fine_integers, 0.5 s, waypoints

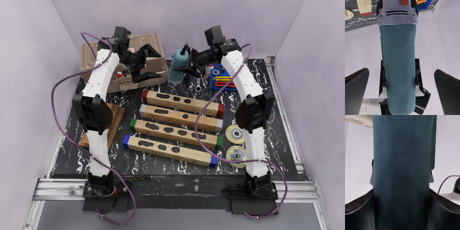R 454 13 294, 11 83 -55, -97 -3 -23, 55. L 459 92 271, 22 -66 -72, 96 4 26, 91. Camera -179 11 947, 51 2 -86, 1 -100 -2
45429,1319,29430,-16913,14534,6580,5488,45946,9201,27133,17572,16575,-4027,9131

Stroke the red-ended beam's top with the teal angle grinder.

45386,1403,29704,-16960,14389,6582,1446,47027,3901,24981,17278,16361,-4514,9140
